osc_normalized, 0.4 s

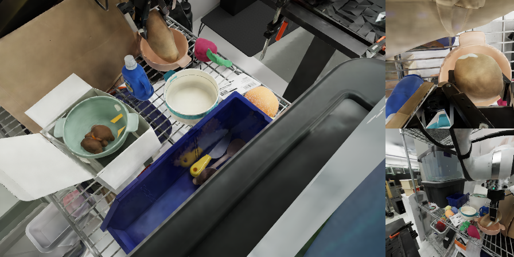R 698 -226 103, 0 -7 -100, -100 -2 0, 49. Camera 938 208 546, -28 -35 -89, -76 65 -1

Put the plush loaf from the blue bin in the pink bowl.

[-0.002, -0.001, -0.003, 0.001, -0.007, -0.003, -0.74]
